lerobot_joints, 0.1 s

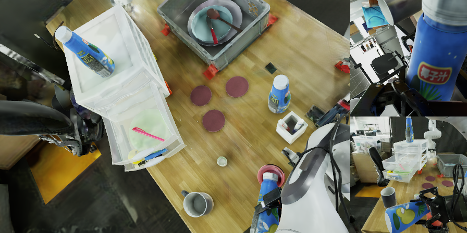R joints -31 55 -8 -76 23 65 130, 422 -193 140, -51 77 -39, -21 -55 -81, 67. Camera 467 -203 979, 26 35 -90, 11 -94 -33
{"j1.pos": -31.0, "j2.pos": 55.4, "j3.pos": -7.5, "j4.pos": -75.5, "j5.pos": 23.1, "j6.pos": 64.6, "j7.pos": 129.9, "grip.pos": 80}

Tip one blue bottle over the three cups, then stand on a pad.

{"j1.pos": -31.1, "j2.pos": 54.7, "j3.pos": -7.7, "j4.pos": -76.1, "j5.pos": 23.2, "j6.pos": 64.8, "j7.pos": 129.3, "grip.pos": 32}
